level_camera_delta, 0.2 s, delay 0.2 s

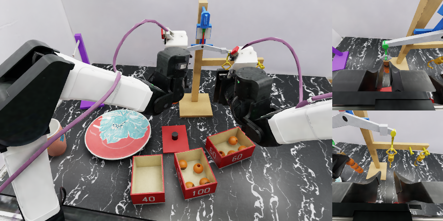R 170 387 524, -3 10 99, 100 -1 3, 42. L 18 371 572, 6 16 99, 100 -1 -6, 15. Camera 552, -1 68 73, 100 2 0

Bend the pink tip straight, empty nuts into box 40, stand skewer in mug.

R500500500500500500499 L498492499501500500485
